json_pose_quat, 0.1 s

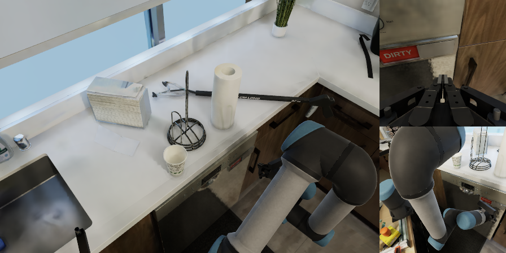R 533 -278 7, 80 14 -58, 18 -98 0, 1. Camera -66 244 1128, 63 -18 -76, -28 -96 0
{"arm": {"position": [0.533, -0.278, 0.007], "rotation": [0.040, -0.886, -0.081, -0.455], "gripper": 0.001}}

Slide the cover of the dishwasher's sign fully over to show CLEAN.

{"arm": {"position": [0.556, -0.279, 0.003], "rotation": [0.043, -0.885, -0.080, -0.457], "gripper": 0.000}}
